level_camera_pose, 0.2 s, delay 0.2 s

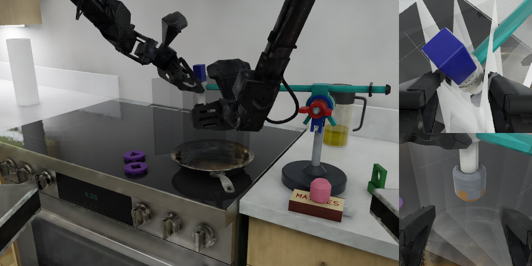R 26 237 817, -29 20 94, 95 -4 31, 62. L -3 181 881, 76 52 39, 32 22 -92, 38. Camera 397, 0 33 94, 100 0 0
R506559454471520594595496531062 L499545470576552539532522408038

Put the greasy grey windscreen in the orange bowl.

R506557455470517594595497531062 L499544470576552540533522408022
